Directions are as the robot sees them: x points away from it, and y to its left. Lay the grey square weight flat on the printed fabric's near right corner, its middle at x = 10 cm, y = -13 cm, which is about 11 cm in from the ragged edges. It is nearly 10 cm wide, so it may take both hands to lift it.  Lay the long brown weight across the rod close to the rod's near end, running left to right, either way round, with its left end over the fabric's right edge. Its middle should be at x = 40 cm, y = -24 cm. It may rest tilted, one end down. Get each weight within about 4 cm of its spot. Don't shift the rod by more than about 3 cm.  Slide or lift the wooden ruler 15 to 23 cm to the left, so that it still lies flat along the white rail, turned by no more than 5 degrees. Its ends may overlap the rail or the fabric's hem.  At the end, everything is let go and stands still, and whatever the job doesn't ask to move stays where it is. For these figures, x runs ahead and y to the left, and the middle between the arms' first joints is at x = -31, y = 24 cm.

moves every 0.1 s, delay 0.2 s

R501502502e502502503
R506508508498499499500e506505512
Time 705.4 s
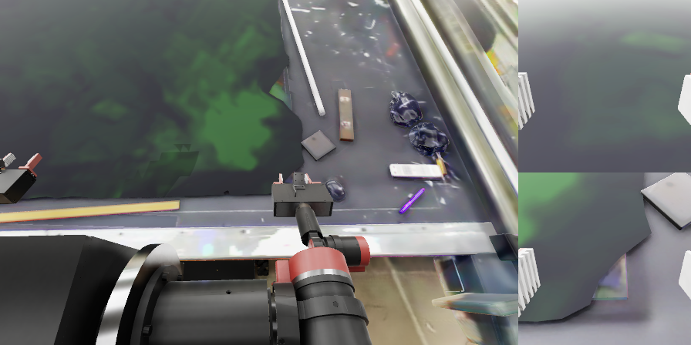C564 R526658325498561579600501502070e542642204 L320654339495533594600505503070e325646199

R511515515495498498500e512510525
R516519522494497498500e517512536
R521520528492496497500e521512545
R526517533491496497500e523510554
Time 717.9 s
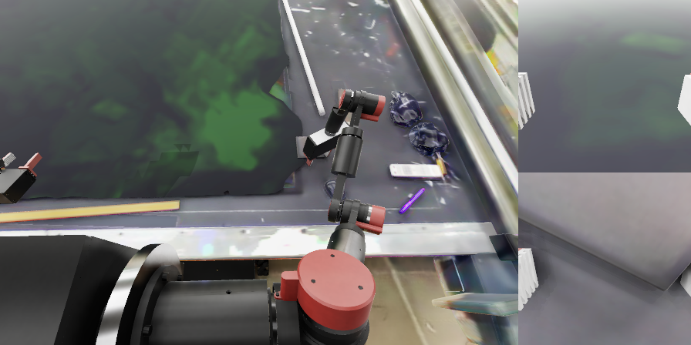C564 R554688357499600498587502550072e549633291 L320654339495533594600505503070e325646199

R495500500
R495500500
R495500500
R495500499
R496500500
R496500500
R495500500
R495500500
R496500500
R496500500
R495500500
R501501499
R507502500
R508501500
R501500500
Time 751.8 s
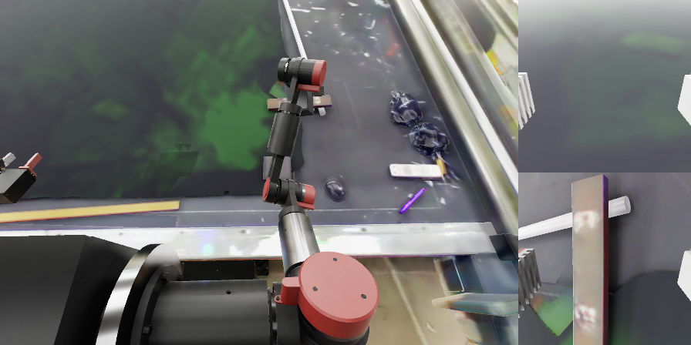C564 R545653396540579546506548413069e510629301 L320654339495533594600505503070e325646199

hold
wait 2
L504499502500501500500e498501503
L517498508500505499500e492504510
L533495515500511497500e483507520
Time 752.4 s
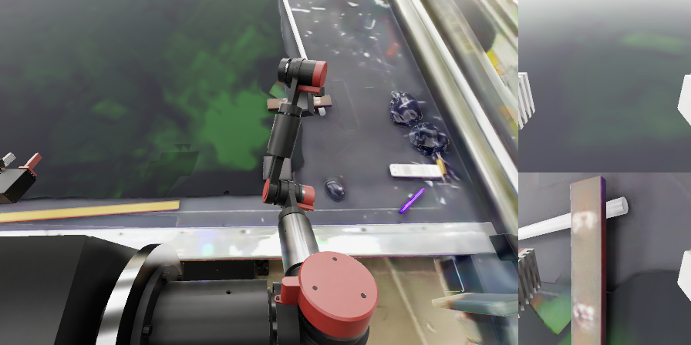C564 R545653396540579546506548413069e510630301 L320654339496533594600505503070e323647201

L548493518500516497500e476509530
L561492517499521498500e470508539
L571493512498526501500e464506547
L575495503497529504500e461501553
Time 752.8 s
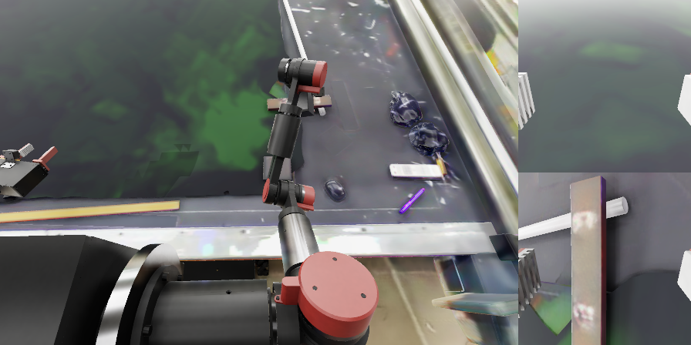C564 R545653396540579546506548413069e510630301 L340651346519533592598501479070e313649212

L572501491496531507500e459494557
L565510478494532510500e458486559
L551519467492532514500e459478559
L532526459492531518500e460471556
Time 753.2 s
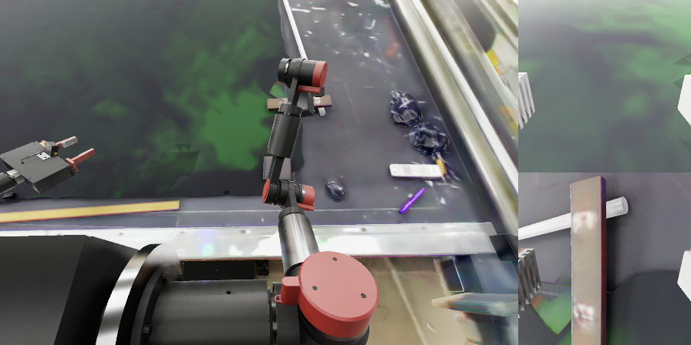C564 R545653396540579546506548413069e510630301 L372652343555543572577506437070e296646234

L512531454491529520500e462464551
L493534452490527521500e466460544
L476532455490523521500e470459536
L465528459490519520500e474459529
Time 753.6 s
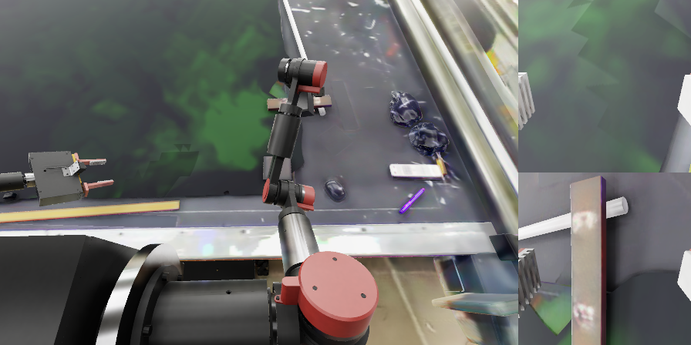C564 R545653396540579546506548413069e510630301 L381666324563569535538511408070e280633255

L461522465491515518500e479462522
L463516472492511514500e484469515
L471510480494508510500e489476510
L482504489496504506500e494486506
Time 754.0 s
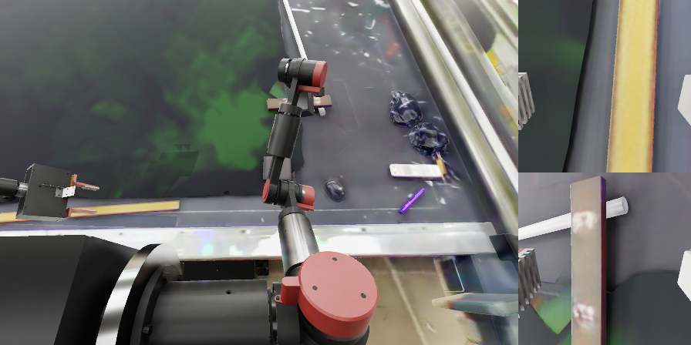C564 R545653396540579546506548413069e510630301 L366676307548587509513504401070e270618265

L493501496498501503500e498495503
hold
hold
hold
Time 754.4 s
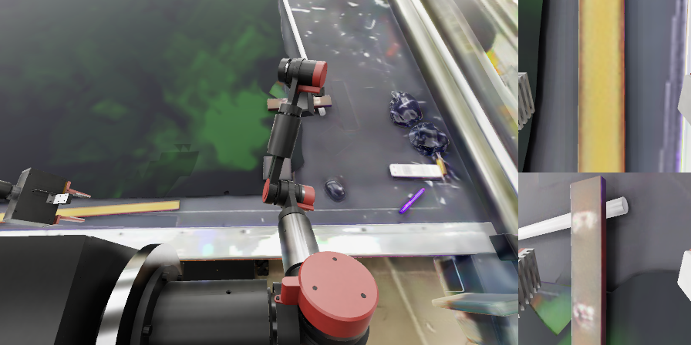C564 R545653396540579546506548413069e510630301 L362678304543590504509500400070e268614267

hold
L502506501500500500495
L504511502500500500495
L505512502500499500490e510523490
L503507501500500500490e510523487
L502507499500500499490
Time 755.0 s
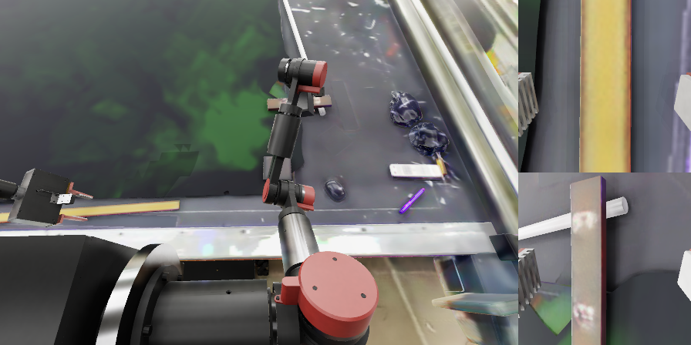C564 R545653396540579546506548413069e510630301 L363681305542590504509500400062e269616267

L502509500500500499490
L501509500500500500491
L501508500500500500494e508515491
L501508500e509516489
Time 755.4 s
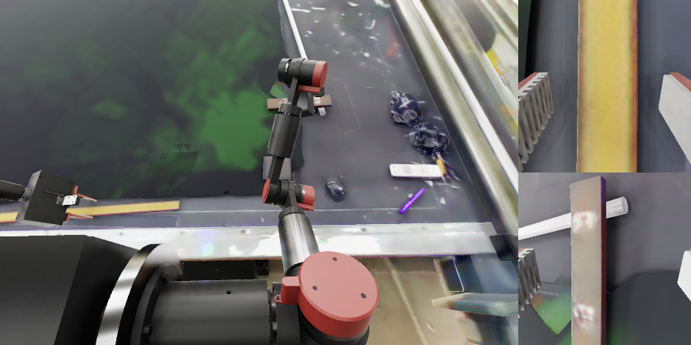C564 R545653396540579546506548413069e510630301 L363685305543590505510501400048e272622263

L501508498
L500504499500500500495
L500501500500500500495
L500500500500500500490
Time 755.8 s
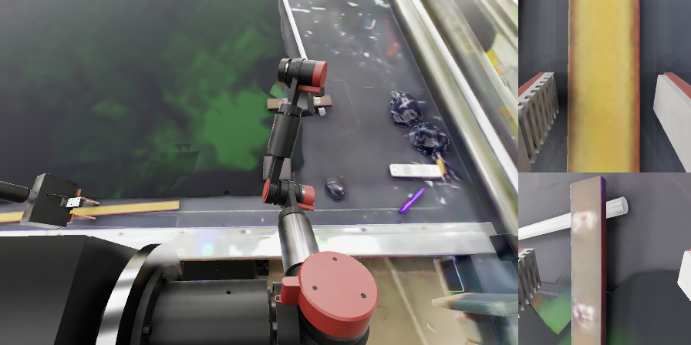C564 R545653396540579546506548413069e510630301 L363687304543590504509500400044e274626261

L500500500500500500490
L500500500500500501490
L500500500500500501490
L500500500500500500490
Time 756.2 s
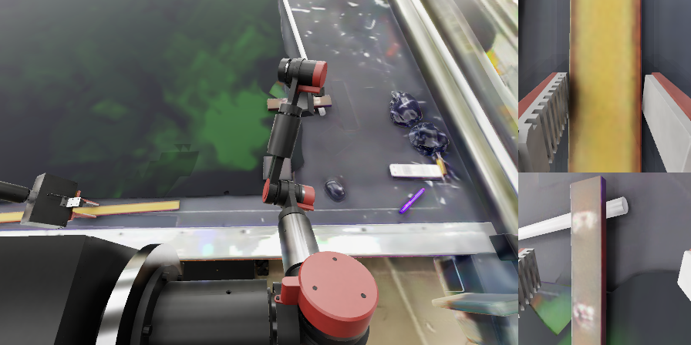C564 R545653396540579546506548413069e510630301 L363687305543590504509501400033e274626261

L500500500500500500495
L500500500500500500495
L494500500500500500495
L489500498500500500505
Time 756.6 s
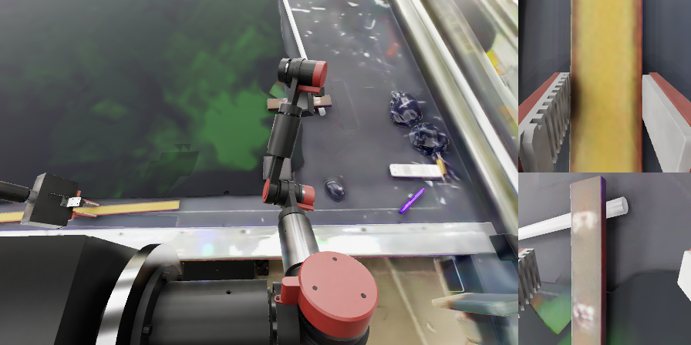C564 R545653396540579546506548413069e510630301 L364687305543590504509501400032e273625260

L487500498
L487500499
L487500499
L486500499
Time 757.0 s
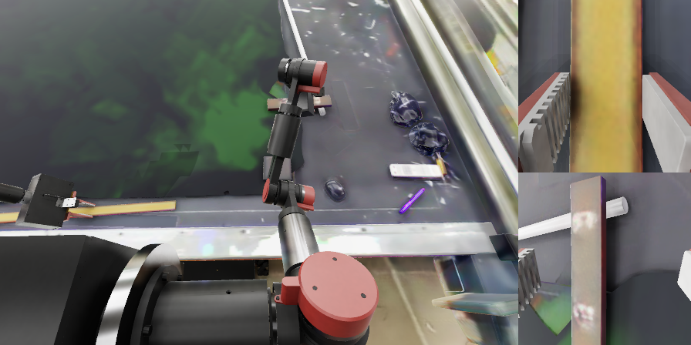C564 R545653396540579546506548413069e510630301 L359687304543590505509501400033e270622259

L486500499
L487500499
L487500499
L486500500
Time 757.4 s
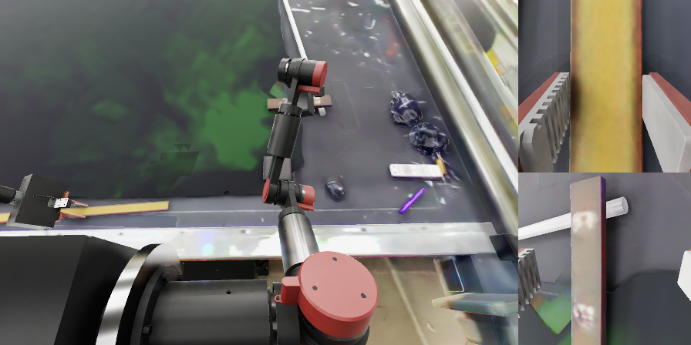C564 R545653396540579546506548413069e510630301 L353687304543590505509501400033e266617256

L486501500
L487500499
L487500499
L487500499
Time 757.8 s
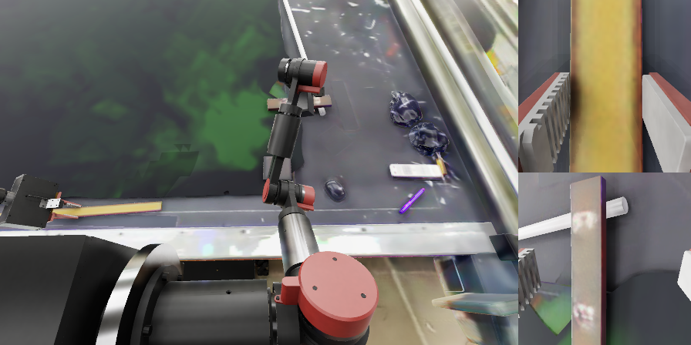C564 R545653396540579546506548413069e510630301 L347687303543590504509501400033e262611254

L487500499
L486501499
L486500499
L487500499
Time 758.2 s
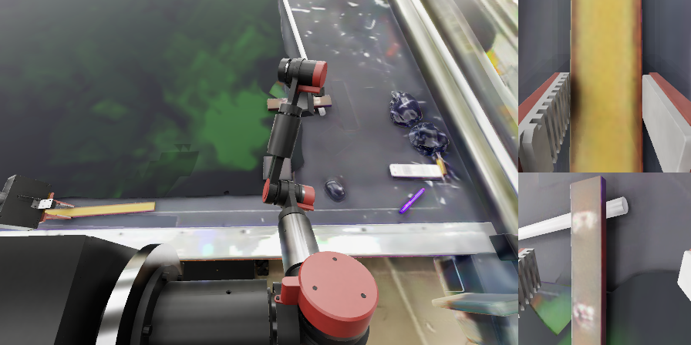C564 R545653396540579546506548413069e510630301 L342687303543590504509501400033e259605253

L487500499
L486500499
L486500500
L487500499
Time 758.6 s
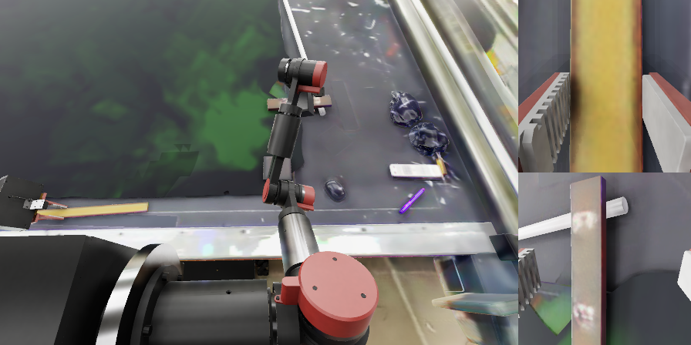C564 R545653396540579546506548413069e510630301 L336687302543590504509501400033e256598252

L487500499
L487500499
L487500499
L486500499
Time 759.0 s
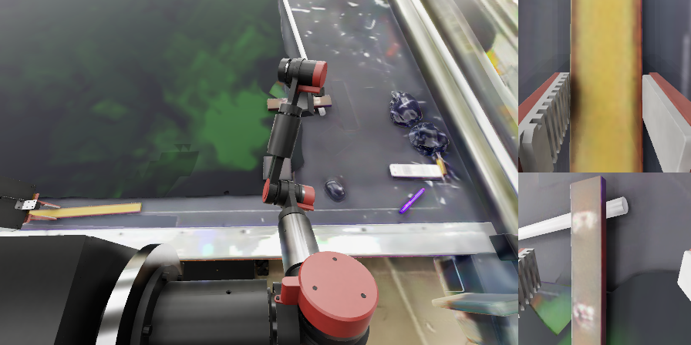C564 R545653396540579546506548413069e510630301 L330687302543590504509501400033e254591251

L486500499
L487500500
L487500500
L487500499
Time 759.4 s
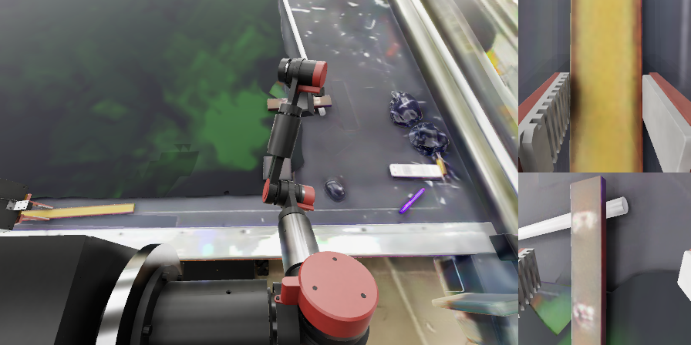C564 R545653396540579546506548413069e510630301 L325687302543590504509501400033e253583252

L487500499
L486500500
L487500500
L488500499
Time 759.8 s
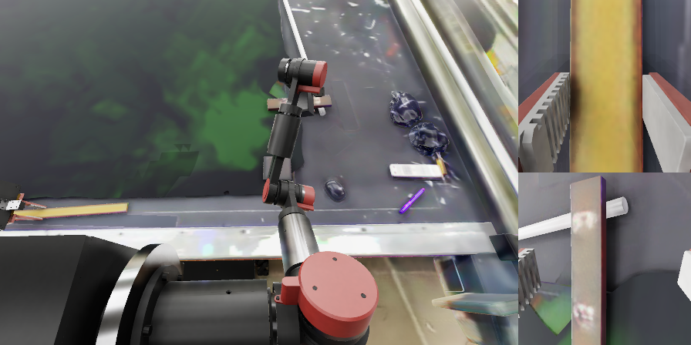C564 R545653396540579546506548413069e510630301 L319687302543590505509501400033e253577253

L493500499500499500514
L499500500500499500509
hold
hold
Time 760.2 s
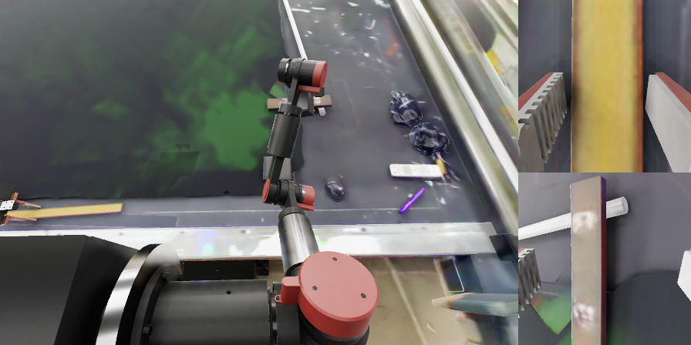C564 R545653396540579546506548413069e510630301 L315687302543590505510501400043e253573254

hold
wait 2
L500496500
L500492500
L499489500500500500508
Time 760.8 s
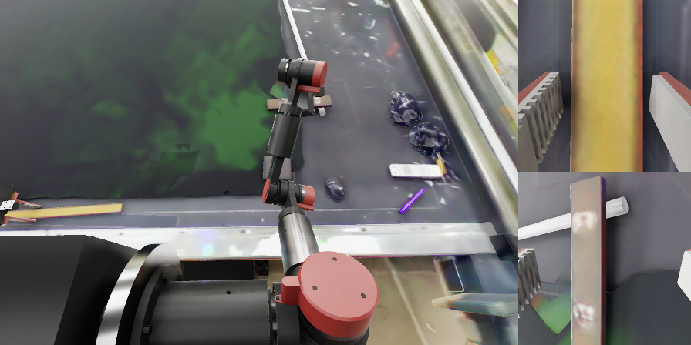C564 R545653396540579546506548413069e510630301 L315687302542590505510501400042e253572254

L499488500500500500508
L500487501500500500513
L500487501500500500510
L500487500500500500514
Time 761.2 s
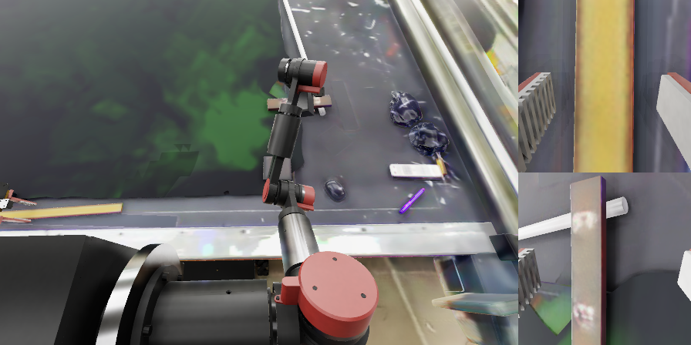C564 R545653396540579546506548413069e510630301 L315682302542590505510501401055e254566255

L500486500500500500510
L500486501
L500486500
L500492500
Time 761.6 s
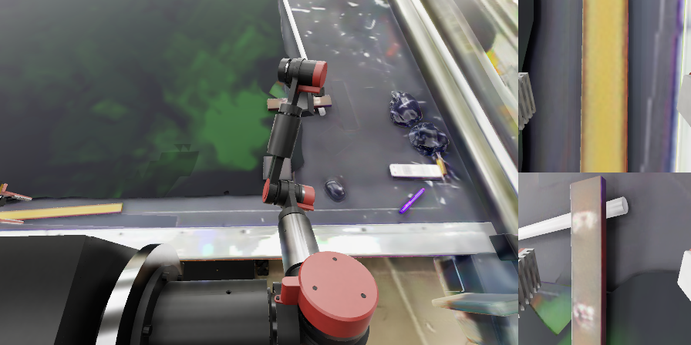C564 R545653396540579546506548413069e510630301 L315676302543590505510501401069e254561255

hold
hold
hold
hold
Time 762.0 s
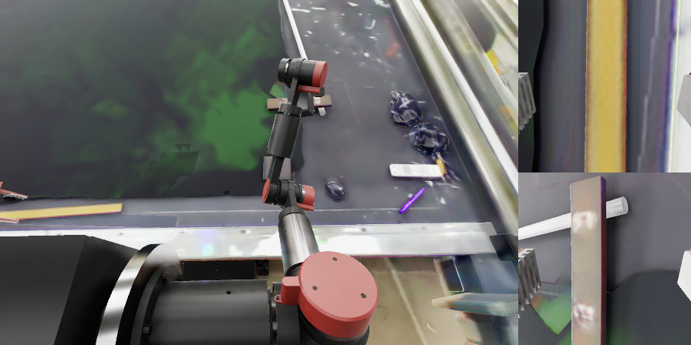C564 R545653396540579546506548413069e510630301 L315674302542591505510501400069e255558255

hold
hold
hold
hold
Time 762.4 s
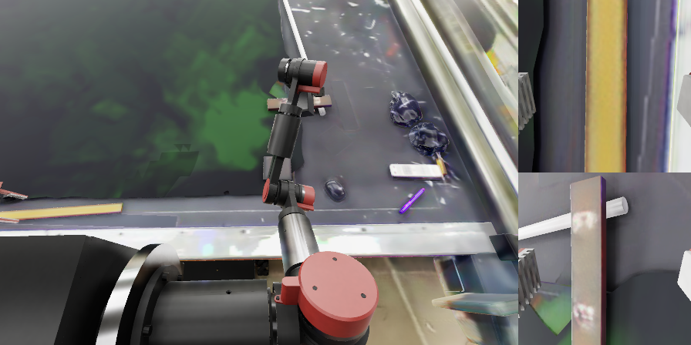C564 R545653396540579546506548413069e510630301 L315674302542591505510501400069e255558255

hold
hold
hold
hold
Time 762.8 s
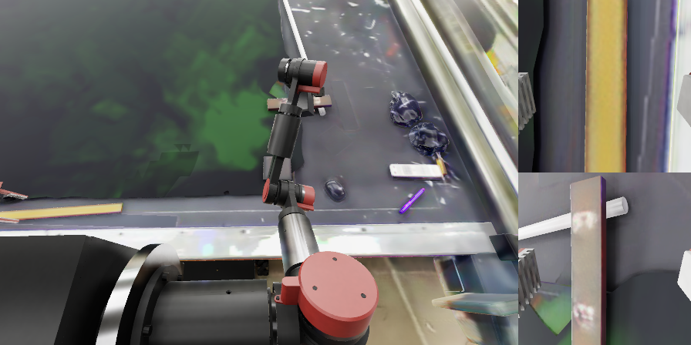C564 R545653396540579546506548413069e510630301 L315674302542591505510501400069e255558255

hold
hold
hold
hold
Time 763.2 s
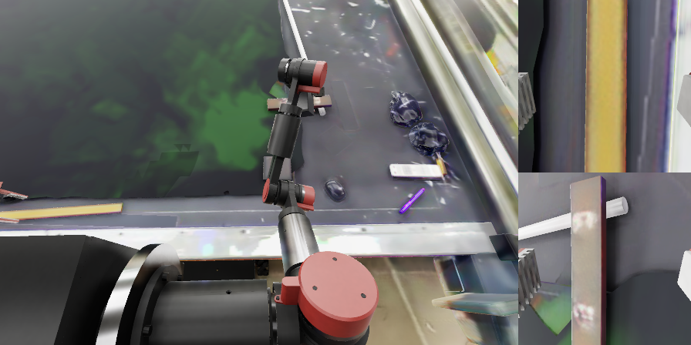C564 R545653396540579546506548413069e510630301 L315674302542591505510501400069e255558255

done
